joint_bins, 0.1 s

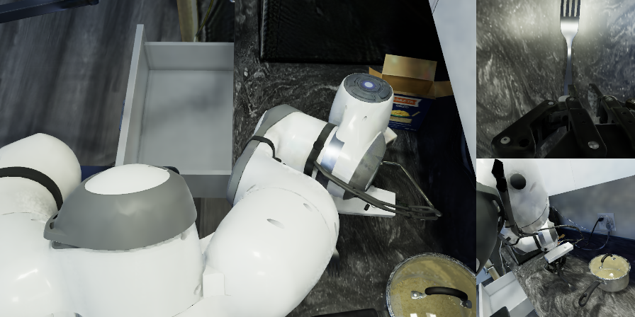R joints -49 54 67 -125 -70 123 -22, 507 157 60, 1 -5 -100, -99 12 -1, 20. Camera 320 -312 981, 0 54 -84, 100 -1 0

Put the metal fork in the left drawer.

128 128 128 128 128 128 128 57
